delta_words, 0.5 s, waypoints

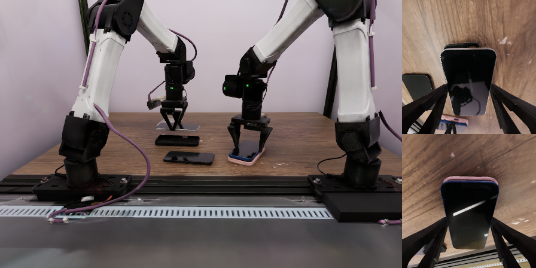R 146 275 698, -2 100 -1, 88 1 -48, 71. L -90 238 814, 0 100 0, 15 0 99, 71. Camera 303, 0 32 95, 100 0 0

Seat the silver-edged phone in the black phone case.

R close 11 L right 8 down 17 near 6 ccw 3 close 11
